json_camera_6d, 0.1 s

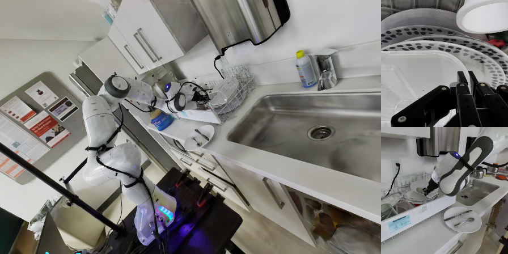R 127 -189 1306, 76 14 63, -64 2 77, 8. Camera 615, -55 -72 -43
{"arm": {"position": [0.127, -0.189, 1.306], "rotation": [-0.096, 0.990, -0.108, -0.640, 0.022, 0.768], "gripper": 0.008}}

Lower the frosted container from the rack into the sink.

{"arm": {"position": [0.074, -0.222, 1.275], "rotation": [-0.099, 0.990, -0.103, -0.635, 0.017, 0.772], "gripper": 0.000}}
